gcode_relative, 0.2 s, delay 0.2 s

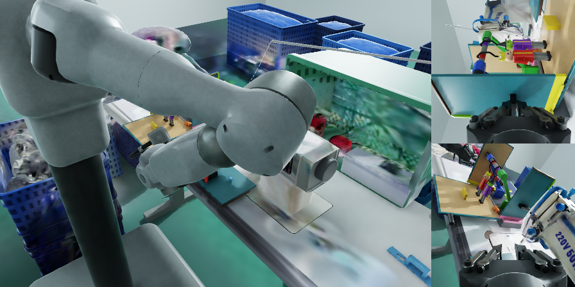R 302 -71 144, 63 65 -43, 76 -39 51, 23. L 423 354 108, 62 -79 0, -1 0 -100, 11. Camera -124 -763 711, 50 65 -58, 80 -61 0

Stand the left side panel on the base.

T1 G91 G1 X0.0 Y0.0 Z0.0 A0.0 B0.0 C0.0 S23.8
T2 G91 G1 X2.8 Y0.2 Z-1.0 A0.3 B-0.3 C0.0 S3.8
